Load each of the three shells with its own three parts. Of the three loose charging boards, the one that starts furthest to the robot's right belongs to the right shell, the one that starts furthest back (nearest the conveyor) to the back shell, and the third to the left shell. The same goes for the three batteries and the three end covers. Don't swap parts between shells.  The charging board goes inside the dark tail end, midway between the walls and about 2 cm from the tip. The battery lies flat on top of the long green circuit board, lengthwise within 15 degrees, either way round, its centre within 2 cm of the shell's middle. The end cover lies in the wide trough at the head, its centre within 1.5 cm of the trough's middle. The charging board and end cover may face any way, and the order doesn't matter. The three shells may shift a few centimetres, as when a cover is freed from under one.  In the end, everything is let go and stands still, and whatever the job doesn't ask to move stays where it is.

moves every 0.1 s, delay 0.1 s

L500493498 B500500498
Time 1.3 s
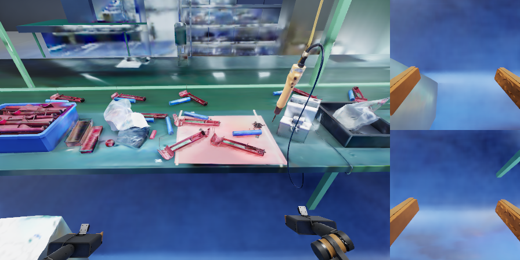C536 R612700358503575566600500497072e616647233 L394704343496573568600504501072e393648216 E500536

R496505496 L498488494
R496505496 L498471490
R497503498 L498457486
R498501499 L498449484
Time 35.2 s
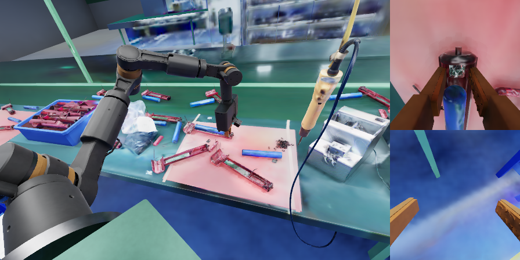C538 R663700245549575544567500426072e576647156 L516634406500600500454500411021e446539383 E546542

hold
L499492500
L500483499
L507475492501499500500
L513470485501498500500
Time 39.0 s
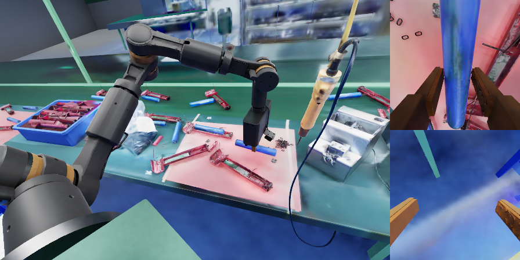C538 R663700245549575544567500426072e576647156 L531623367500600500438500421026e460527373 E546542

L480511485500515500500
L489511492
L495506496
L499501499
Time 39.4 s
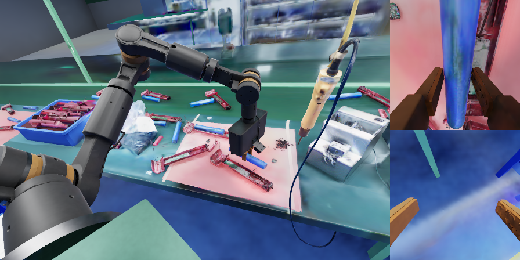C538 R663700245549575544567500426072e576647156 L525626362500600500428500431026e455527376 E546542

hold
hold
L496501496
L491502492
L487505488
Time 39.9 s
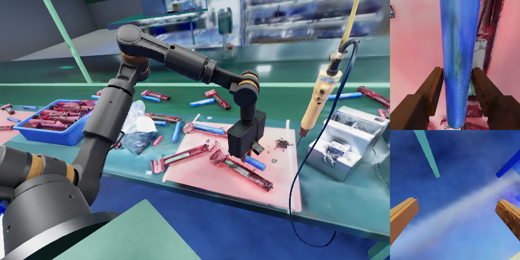C538 R663700245549575544567500426072e576647156 L524627361500600500428500431026e454527376 E546542

L485507486500499500500
L491512492
L498517498
L499514500
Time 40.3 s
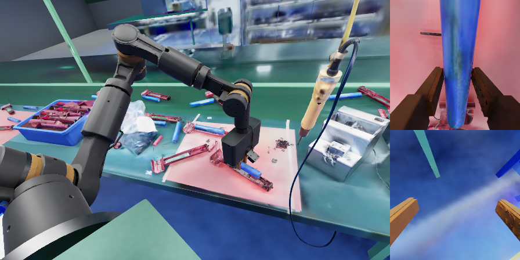C538 R663700245549575544567500426072e576647156 L520631357501600500429501430026e452527377 E546542

L499508500
L500503500500500500514
L500501499500500500507
L500501500
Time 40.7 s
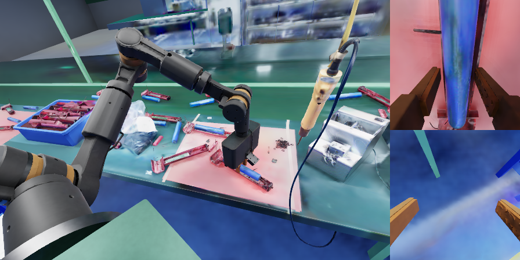C538 R663700245549575544567500426072e576647156 L520634358501600500429501430034e453529377 E546542

hold
hold
hold
L500491500
L500482500
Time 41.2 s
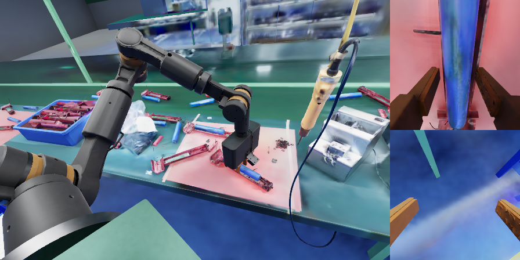C538 R663700245549575544567500426072e576647156 L520633357500600500429500430033e453529377 E546542

L512476504
L524473508500501500500
L542485514500502500500
L557497518500503500500
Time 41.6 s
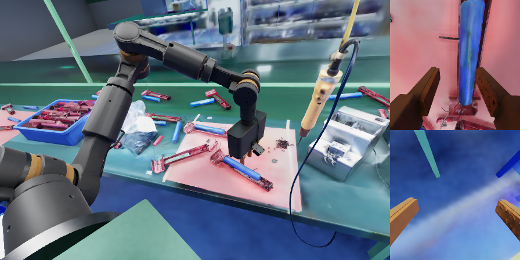C538 R663700246549575544567500426072e576647156 L527624360500600500428500430033e457527374 E546542

L558504517
L551508513500502500500
L531513509
L512517501
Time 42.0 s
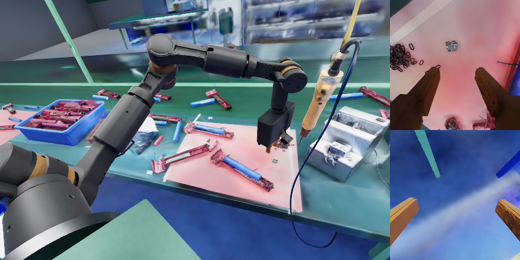C538 R663700245549575544567500426072e575647156 L550625368500600501426500433033e474534366 E546542

L502511500
L500503500
hold
hold
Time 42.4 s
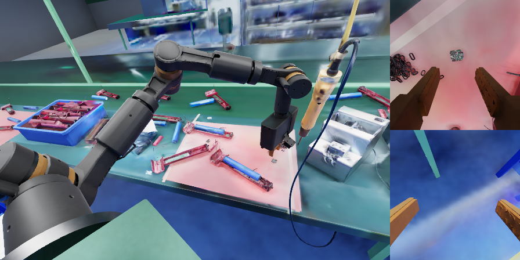C538 R663700245549575544567500426072e576647156 L551629367500600500426500433033e477537365 E546542

L500508500500500500495
L501516499500501500495
L500523499
L499525499
L499517499
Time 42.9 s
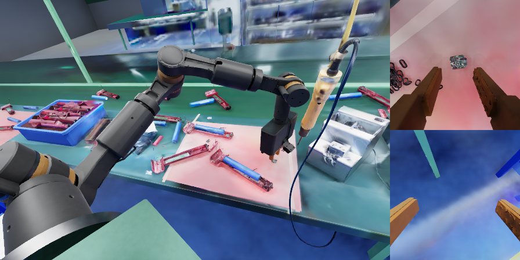C538 R663700245549575544567500426072e575647156 L551635368500600500425500434029e478540365 E546542

L499509499
L500504500500500500495
L500502500500500500495
L500501500500500500492
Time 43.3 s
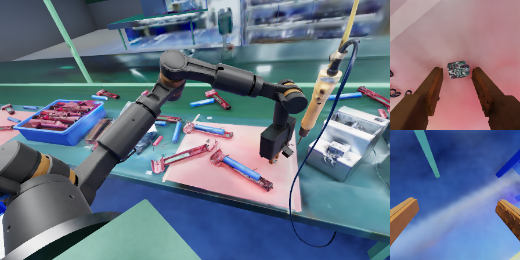C538 R663700245549575544567500426072e575647156 L551639367500600500425500434026e479542366 E546542

L500500500500500500492
L500500500500500500492
L500500500500500500492
L500500500500500500492
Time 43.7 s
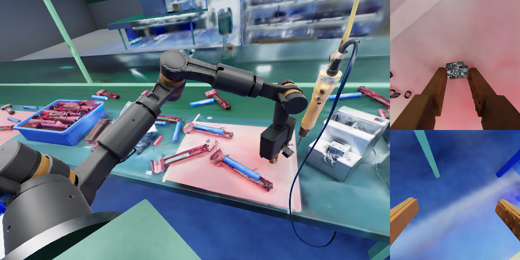C538 R663700245549575544567500426072e575647156 L551639367500600500425500434019e479543366 E546542

L500500500500500500495
L500493500500500500495
L500486500500500500506
L498471498
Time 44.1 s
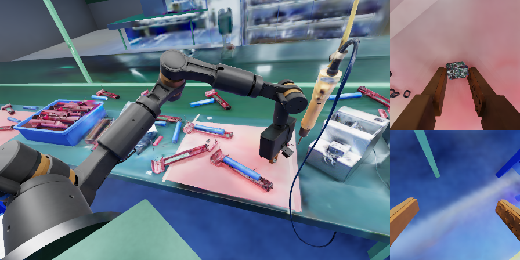C538 R663700245549575544567500426072e575647156 L551638367500600500425500434019e478541366 E546542

L496459497
L483468489501499499500
L469481479501498499500
L466490466500498500500
